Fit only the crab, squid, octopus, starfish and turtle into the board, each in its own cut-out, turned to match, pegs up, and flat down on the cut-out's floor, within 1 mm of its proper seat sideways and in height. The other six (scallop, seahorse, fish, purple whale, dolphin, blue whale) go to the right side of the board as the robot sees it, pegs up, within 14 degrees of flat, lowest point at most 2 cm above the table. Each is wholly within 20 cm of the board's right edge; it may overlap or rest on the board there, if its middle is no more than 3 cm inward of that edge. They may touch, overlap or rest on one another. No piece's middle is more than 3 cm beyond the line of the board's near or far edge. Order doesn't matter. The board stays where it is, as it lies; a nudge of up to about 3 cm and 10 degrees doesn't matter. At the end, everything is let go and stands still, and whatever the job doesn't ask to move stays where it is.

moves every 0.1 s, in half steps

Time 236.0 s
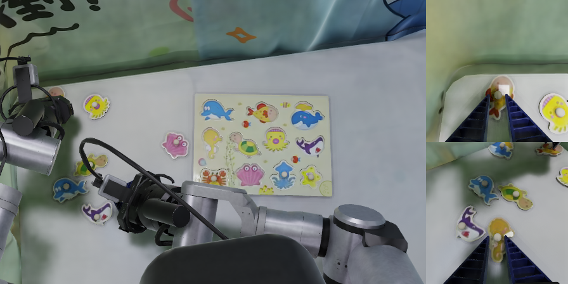C576 R448784291435572526537500593025e555717259 L411784344491579561599500515026e410707241

R500508502e497492514 L500508502
R500502500500500500474e499492516 L500502502500500500474
R502500502500500498474 L502500500500500500474
R500500502500500498488 L504498502500502500488
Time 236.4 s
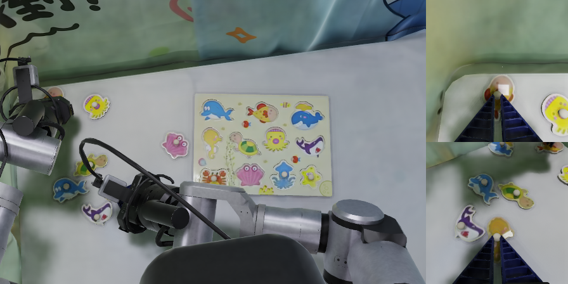C576 R448784291436572526537500593011e555716260 L411785344491579561599500515011e411707241

R500500502500500500490 L504498502500502500490
R500500500500500500490 L502498502500500500490
R502500500500500500490 L500500500500500500490
hold
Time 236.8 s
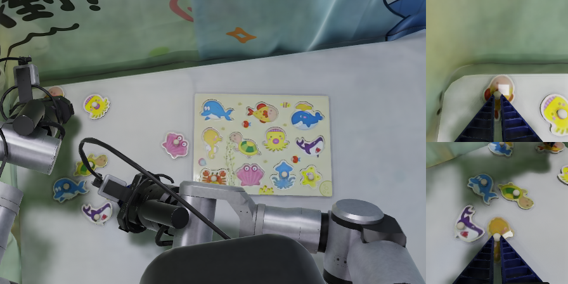C576 R448784292436572526537500593011e555716261 L411785344491579561599500515011e410707241

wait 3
R500488500 L500488500
R500476500 L500476500
R506462502500502500490 L506464500
R513454507500504500490 L514460499
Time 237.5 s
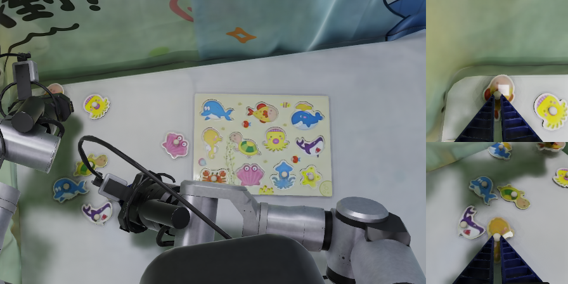C576 R450781291436573526538500593011e556715261 L412781344491579561599500515011e409706241

R545464513502512502490 L546468500
R577474520502520502490 L572478500
R607488520498524500490e586500473 L602490500
R614488525500526502490 L614494501
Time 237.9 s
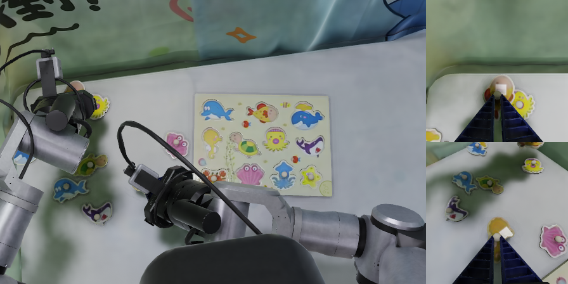C576 R465776295440572534549500587011e569716258 L425776344490579561599500516011e413708242

R622494527500528500490 L620496501
R623496523500530500490 L618498501
R622496527500530502490 L616498501
R622498525500528502490 L616498501
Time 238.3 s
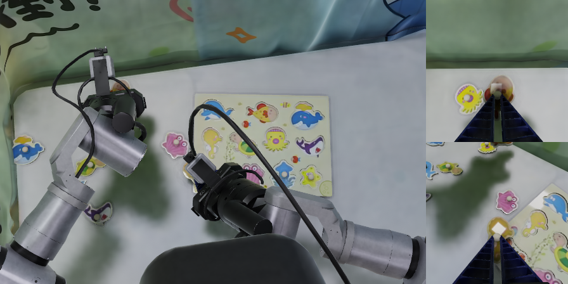C576 R494776301450573547568500573011e589712248 L452775344491578561599499515011e427712246

R622496529502528500490 L600508500
R622496525500528500490e561474440 L586516501
R624496528500528500490e557472440 L550528498
R626498528500530502490 L524534498
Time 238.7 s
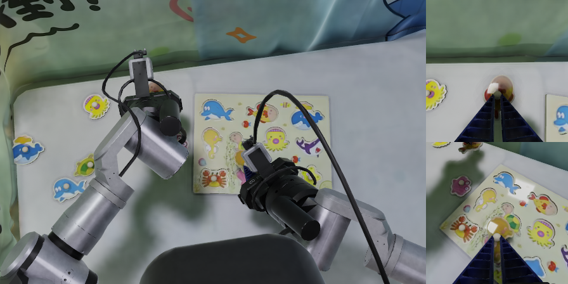C576 R521775307461573556582500558011e602706237 L468779345492578561599499515011e438713250

R624498528500530502490 L504534498
R624498528502528500490 L502530500e499490512
R624496528502528500490 L498520500e491488513
R628498528500530498490 L494512502
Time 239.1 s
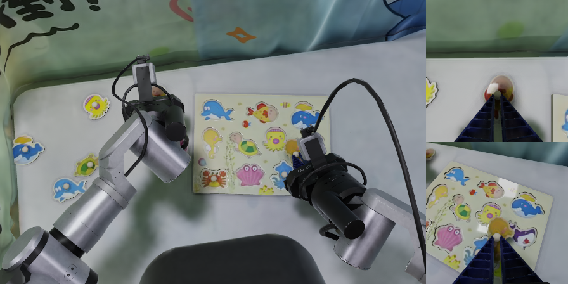C576 R547775312473572564592500539011e611697229 L468784344491579561599499515011e438712251

R630500528500530498490 L498506500500500500516
R628500528500528500490 L498502500500500500516
R614508525500526500490 L500500500500500500512
R598512524500524498490e502496478 Le489488511
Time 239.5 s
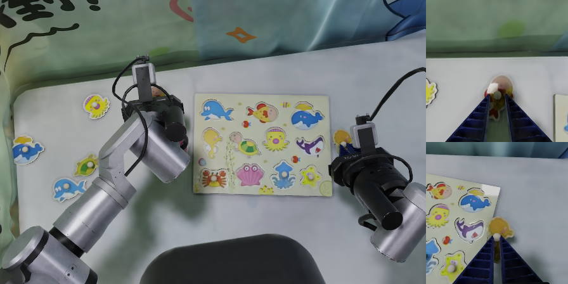C576 R571776317486573567598500521011e615691225 L468785344491579561599499515025e438712251

R561524513500514500490e493512483 Le487486513
R531530508502508500490 L498498504
R514532503
R504528502
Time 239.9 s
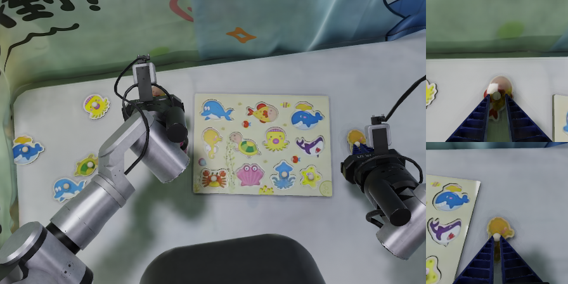C576 R578782318490572568599499515011e613694223 L468785345491579561599500514025e437710253

R500518502
R498512502
R498506502500498500516 Le491488511
R498500502500498502516 Le491490509
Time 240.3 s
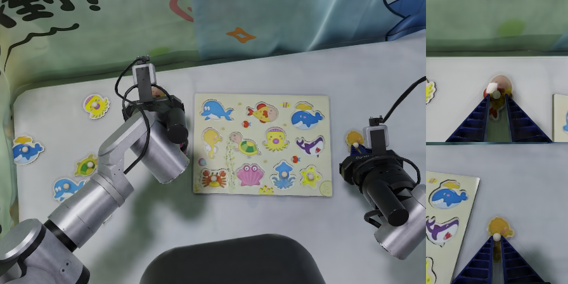C576 R577784318489572568599500516019e612696223 L468785344491579561599499515025e436710253

R500500502500500502512
hold
hold
hold
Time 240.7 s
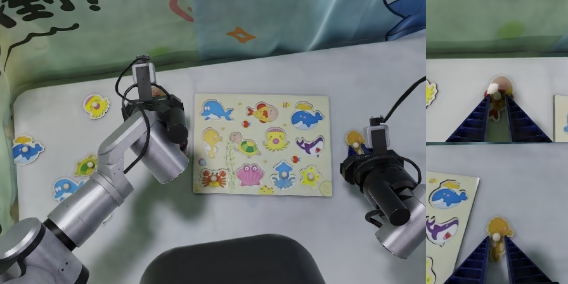C576 R578784318489572568599500516025e612695223 L468785345491579561599500515025e436709254

hold
hold
hold
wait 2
R500488500 L500488500
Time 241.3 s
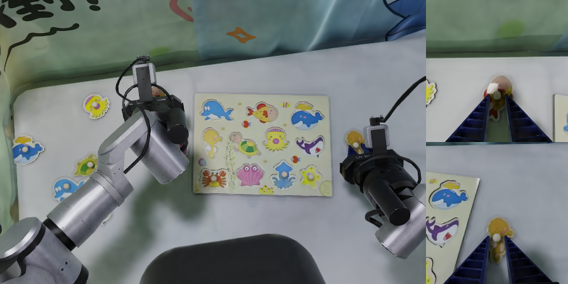C576 R577784319489572568599500516025e613695223 L468785344491579561599500515025e435709254

R500476500 L500476500
R492464499 L494462500
R482460499 L488456499
R444468500498496500500 L454466494
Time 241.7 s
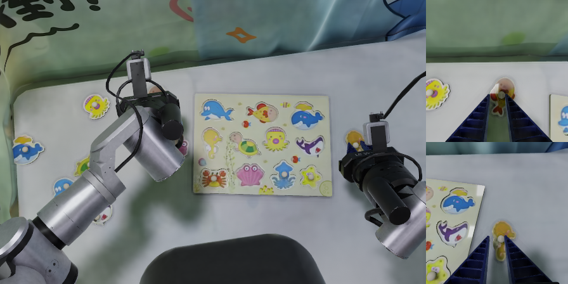C576 R576778318489572568599500515025e614693223 L466778344491579561599500515025e432708254

R410478501 L429478488
R376486500498492500500 L397494484
R362492499496492500500 L393500484
R357494501496492500500 L399508484
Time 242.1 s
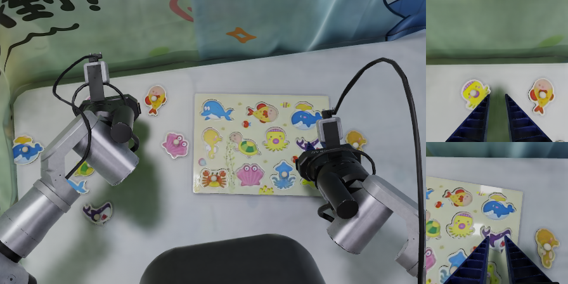C576 R550776318488575565598499519025e603705230 L444776342491579561599500515025e416706248

R357496501498492500500e409574533 L415510485
R358498499498492500500e399568532 L449512490
R360500497496492500500 L472510494
R364500500496492500500 L494506496
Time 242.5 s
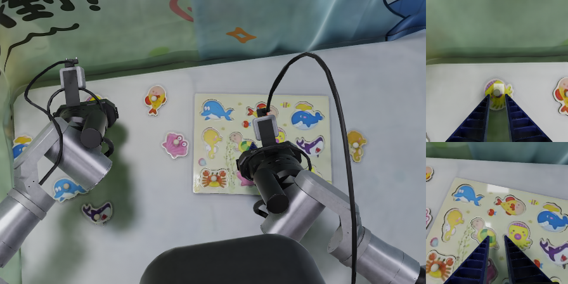C576 R521775318484576563597500524025e583718238 L435778340491578561599500514025e410705244

R364500500496492498500 L494504498
R364504500496492498500 L498502498
R364506500496492498500
R384510499496494498500
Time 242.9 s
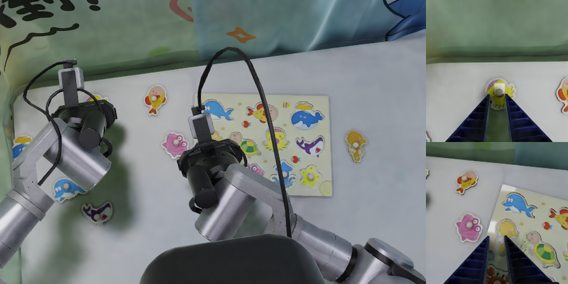C576 R492776318481578560596500530025e561722247 L435778340491579561599500515025e410705244

R400512498496496498500
R442514500
R470512500e489484539
R494508502e507486535
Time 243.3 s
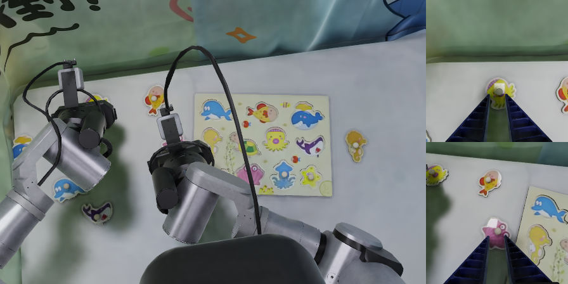C576 R480778318481579559595500530025e551720252 L434778340491579561599500515025e410705243

hold
hold
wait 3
R502514506 L502512506
R501526512 L501524510
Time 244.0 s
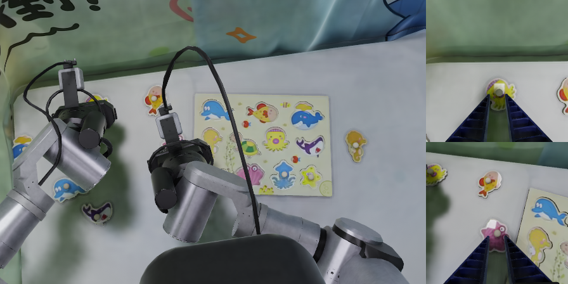C576 R480779319481579559595499531025e552719254 L434779340491579561599499515025e410705244

R499530510500498500500e504490522 L501530508
R498526506e506488527 L502528506
R502516506 L502518502
R498508502 L502508502
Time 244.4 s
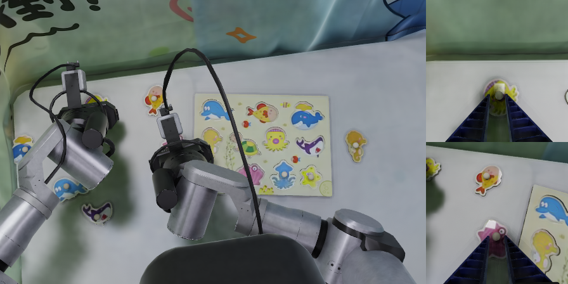C576 R481784320481579559595499532025e552718257 L434784341491579561599499515025e413706244

R498502500500500500474 L502502502500500502474
R498500500500500500474e501494510 L504502502500500502474
R498498500500500500488e503494510 L504500500500500500488
R502500502500500500490 L502500500500500500490
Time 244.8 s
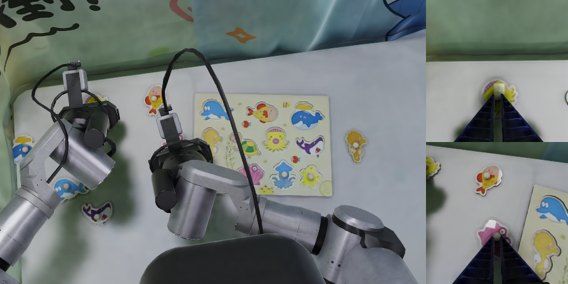C576 R480784320481579559595499532011e553717258 L435784341491578561599500515011e413706245

R500500500500500500490 L502500500500500500490
R500500502500500500490 L500502500500500500490
R500500502
R498498500
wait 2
R500488500 L500488500
R500476500 L500476500
R508464503 L506462496
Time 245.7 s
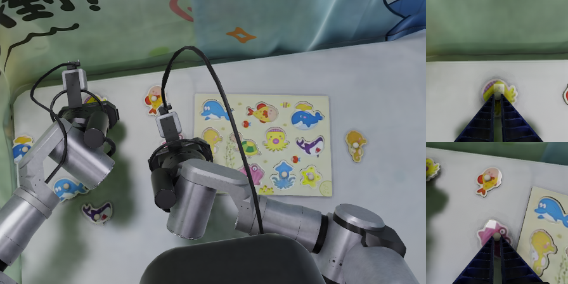C576 R481782320481579558595499532011e554717259 L435782341490579561599501515011e412706244

R516460505e524486524 L513456493
R549468512500504502490e550486522 L535464469500506498490
R577476518 L550476446500510498490
R605488522500506500490 L568490427500512500490
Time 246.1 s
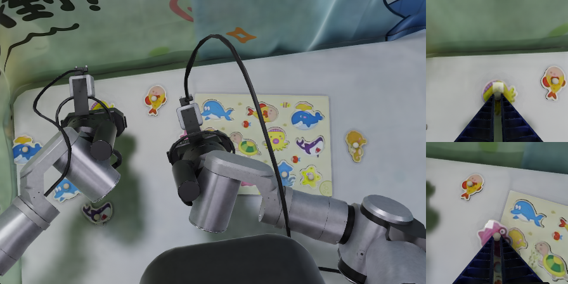C576 R493776323482579558596499530011e565714262 L442776333493578562599500511011e409706241

R613492523502506500490 L577496418500514500490
R619496523502506500490 L583500412500514498490
R619498523500506500490 L581500412500514498490e514534451
R620496525500506500490e583478466 L574508421498512498490e520534453
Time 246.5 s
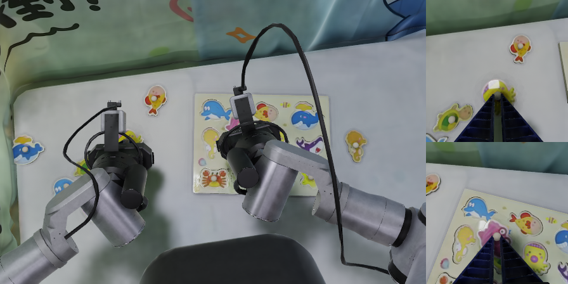C576 R518776328485579559597499526011e584710258 L457776316498578562600501501011e410711232

R621496523500506500490e577476462 L563514433498510498490
R621498523500508500490 L539522457500506500490
R622498525502506500490 L522532476
R622498525502506500490 L507532490
